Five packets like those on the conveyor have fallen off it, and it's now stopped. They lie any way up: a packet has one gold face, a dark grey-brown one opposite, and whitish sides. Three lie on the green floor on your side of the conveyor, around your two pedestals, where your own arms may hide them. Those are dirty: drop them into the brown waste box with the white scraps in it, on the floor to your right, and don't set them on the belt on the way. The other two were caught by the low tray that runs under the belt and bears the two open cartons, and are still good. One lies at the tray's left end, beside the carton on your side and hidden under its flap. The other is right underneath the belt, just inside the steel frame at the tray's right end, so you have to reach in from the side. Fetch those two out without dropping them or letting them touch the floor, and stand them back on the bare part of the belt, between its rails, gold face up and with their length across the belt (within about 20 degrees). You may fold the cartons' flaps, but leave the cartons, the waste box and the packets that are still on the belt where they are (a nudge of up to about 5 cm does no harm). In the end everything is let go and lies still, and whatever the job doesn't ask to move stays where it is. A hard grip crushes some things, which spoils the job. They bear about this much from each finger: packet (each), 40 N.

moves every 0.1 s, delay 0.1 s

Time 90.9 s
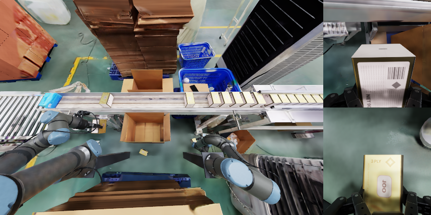C566 R633905267469594511590525535068 L367692289525597505596476490078

L557448521525517505490
L548457512520514503490
L533473504512509501490
L515487501505504500490
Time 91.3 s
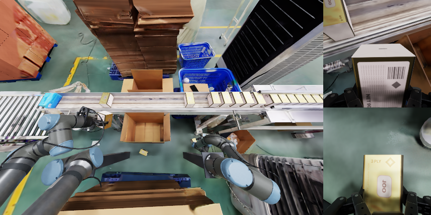C566 R633905267469594511590525535068 L386675297522593529593489465078

L503496501
hold
hold
hold
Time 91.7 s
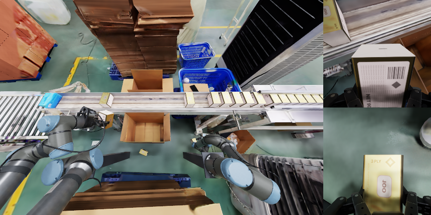C566 R633905267469594511590525535068 L389673297522592531592490463078

L502498503501501500490
L508493509503503500490
L519486517505507501490
L532480526507510500490
L546476532509513500490
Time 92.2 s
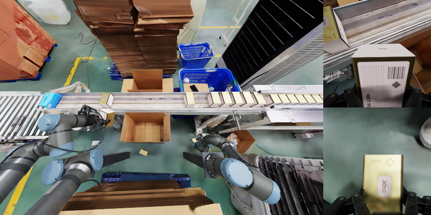C566 R633905267469594511590525535068 L391670300523591533591492460078

L561474535511515498490
L578473534512518497490
L594474529513519495490
L609476520513520493490
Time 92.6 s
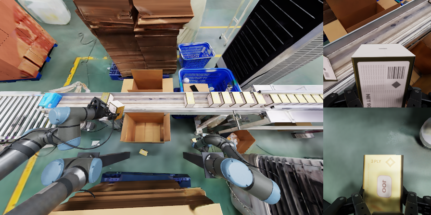C566 R633905267469594511590525535068 L411661312531586540582497443078

L621480507512521492490
L627485492511521490490
L629490475510521489490
L623495460508520488490
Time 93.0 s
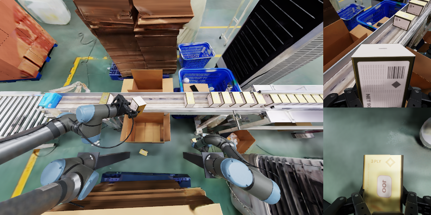C566 R633905267469594511590525535068 L459652315553574542562501421078

L614498449506519489490
L599502444505517490490
L580504445504514491490
L558505455502511493490
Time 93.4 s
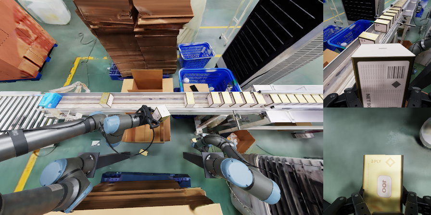C566 R633905267469594511590525535068 L499651298571562534542501409078

L535503470501507496490
L516502486500503498490
L504501496
hold
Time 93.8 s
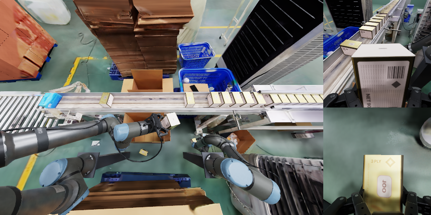C566 R633905267469594511590525535068 L511652288577557528535500406078

L500502500
L500502500
L500502500
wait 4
R505495497500502499490
R517484490501509497490
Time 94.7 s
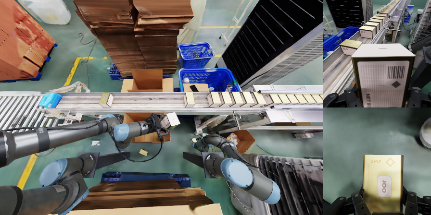C566 R633905267469594511590525535068 L511652288577557528535500406078

R531468481503517495490
R539457474504523494490
R536455472503522494490
R526466478502516495490
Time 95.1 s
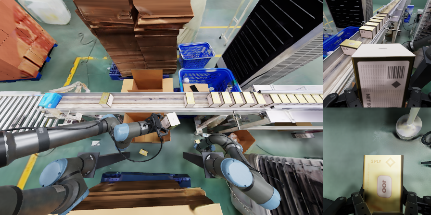C566 R643894260478595520597519516068 L511652288577557528535500406078

R512483488501508498490
R503495497
hold
hold
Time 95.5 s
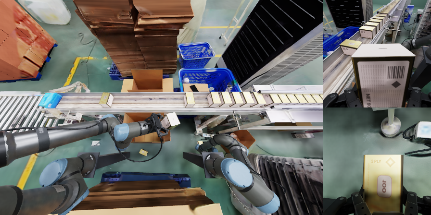C566 R648887256483596523599516506067 L511652288577557528535500406078

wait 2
R513493507501502498490
R546474524505509493490
R593444542510519486490
R633412549515529480490
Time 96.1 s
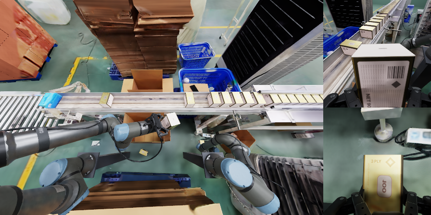C566 R657882261490596528599511500067 L511652288577557528535500406078

R596434531511521486490
R604420519513523485490
R614401506514525483490
R601411504512522485490
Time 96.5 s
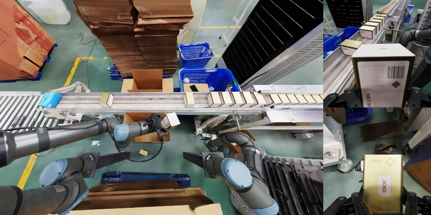C566 R697854273519589542595494471067 L511652288577557528535500406078

R585414492511519486490
R570422485510517488490
R572418482511518487490
R532463491505508494490
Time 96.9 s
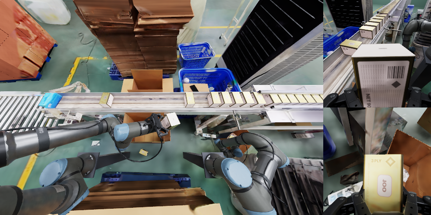C566 R730820271546576546582483445067 L511652288577557528535500406078

R508491497
hold
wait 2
R504503499499501500490
R516509499498503500490
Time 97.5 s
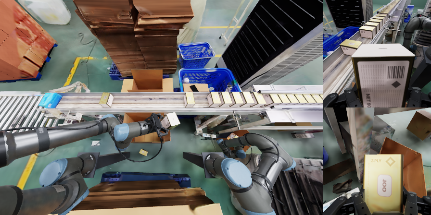C566 R735814269551573546579482441067 L511652288577557528535500406078

R533517499497507499490
R547525499496510499490
R558529498495513498490
R565528498495515498490
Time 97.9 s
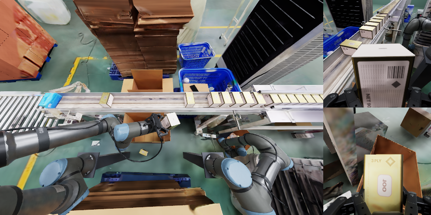C566 R749820269556574538573479435067 L511652288577557528535500406078

R569524497494516497490
R568517496494516497490
R564511495494515496490
R557505495496514496490
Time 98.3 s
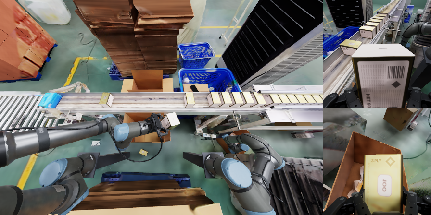C566 R774827269565573521558471424067 L511652288577557528535500406078

R547501495496513496490
R535499496497510497490
R520499497498506499490
R508501498
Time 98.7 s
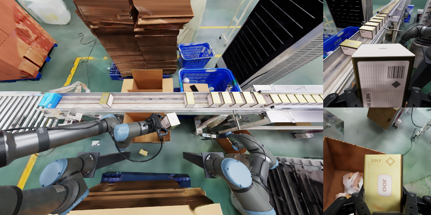C566 R791827267570571508544465418067 L511652288577557528535500406078

R500502498
hold
hold
hold
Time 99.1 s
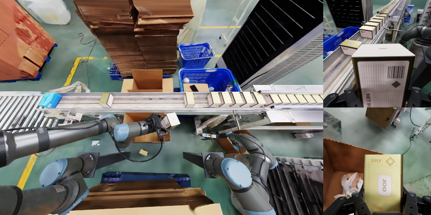C566 R792827267570571507544465417067 L511652288577557528535500406078

hold
R499501500500500500521
R499501500500500500521
R499501500500500500521
R499501499500500500517
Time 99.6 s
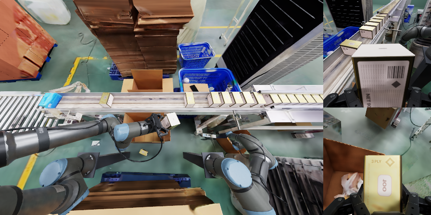C566 R792827267570571507544465417078 L511652288577557528535500406078

hold
hold
hold
hold
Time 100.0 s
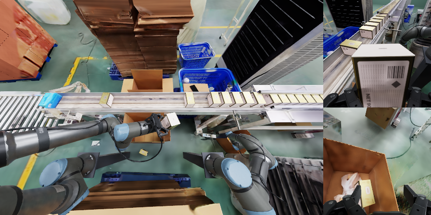C566 R792827267570571507544465417087 L511652288577557528535500406078

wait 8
R500500501500500501500
R498499504499500504500
R494497507498499509500
R491490511497498514500
R483486512496497519500
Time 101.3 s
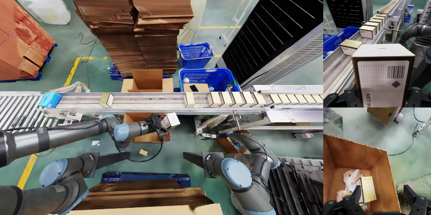C566 R789828268565576506547467418087 L511652288577557528535500406078

R472480511496498523500
R459473507495498526500
R445464502495499528500
R431455495494499530500
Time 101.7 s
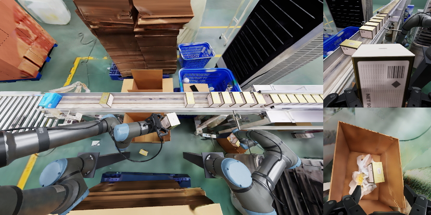C566 R777821270539592502557477421087 L511652288577557528535500406078

R418446488494501531500
R407438481493502531500
R398431476493503530500
R394427472493503529500
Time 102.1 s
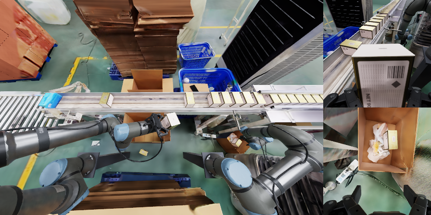C566 R746802264500600493562495422087 L511652288577557528535500406078

R394426469493503527500
R399429468493503525500
R408435469494504521500
R423445474495504518500
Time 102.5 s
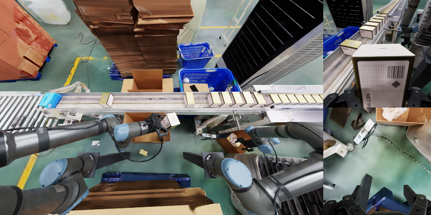C566 R711780254470594486559507420087 L511652288577557528535500406078

R442457480496503513500
R465473488497501508500
R485487495
R498497500
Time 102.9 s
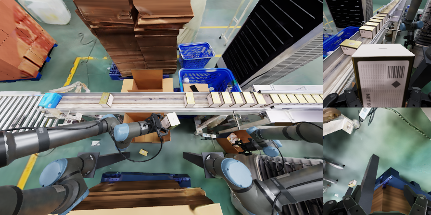C566 R687763245452586482554513417087 L511652288577557528535500406078

R501499501
R502499502
R501499501
R502499502
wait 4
R501494504
R504476516502499499500
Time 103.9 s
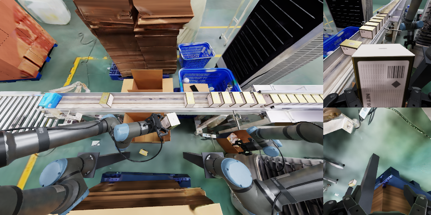C566 R687762245452586482554513417087 L511652288577557528535500406078

R507451533505498499500
R506425548507497499500
R500405557508497500500
R490390560509496499500
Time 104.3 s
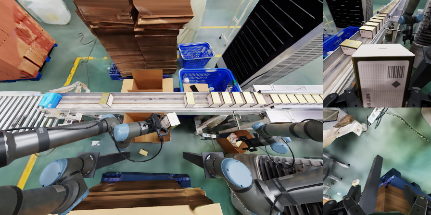C566 R689743258453587486556517419087 L511652288577557528535500406078

R479382558510496500500
R467381551510495500500
R459386542509495501500
R454397530508495500500
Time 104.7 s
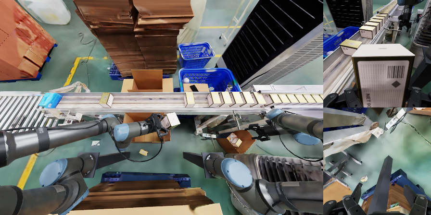C566 R681701278454588494560526425087 L511652288577557528535500406078

R455414520507496501500
R462435510506497501500
R475461505504498501500
R489483501
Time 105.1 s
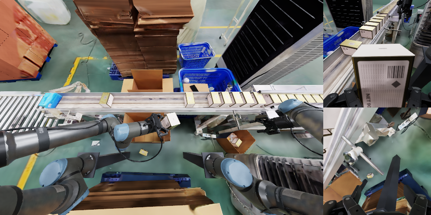C566 R666671285453588499564533431087 L511652288577557528535500406078

R497497500
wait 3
R498500502
R493498509500498499500
R484495519500495498500
